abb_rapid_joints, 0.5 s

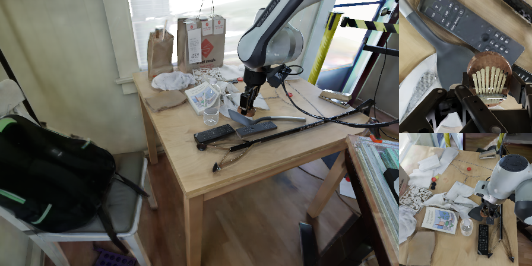R joints 1 30 -29 -126 33 151 -35, 280 477 100, 0 4 -100, -95 32 1, 52. Camera -466 484 571, 75 18 -63, 25 -97 2
MoveAbsJ [1.1,30.2,-29.4,-126.4,33.2,151.3,-35.4], vmax, fine, tool0;
g_MoveTo 51.8;

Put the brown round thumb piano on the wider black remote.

MoveAbsJ [7.6,34.4,-30.4,-119.5,30.6,146.0,-21.4], vmax, fine, tool0;
g_MoveTo 12.4;
